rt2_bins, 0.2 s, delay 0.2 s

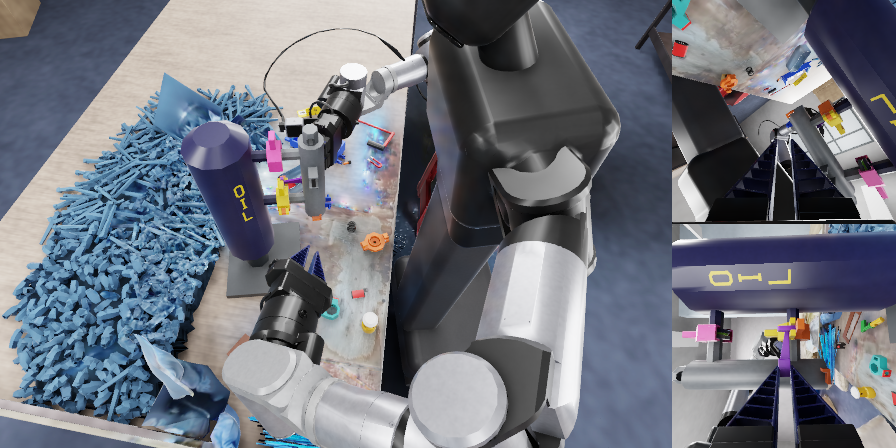R 312 -35 277, 45 89 3, 1 3 -100, 15. L 308 136 257, -16 -88 -44, 77 -39 51, 19. Camera 278 469 887, -3 -53 -85, -100 5 0

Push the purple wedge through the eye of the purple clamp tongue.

0 126 129 128 128 128 130 255 128 128 128 128 128 128 208
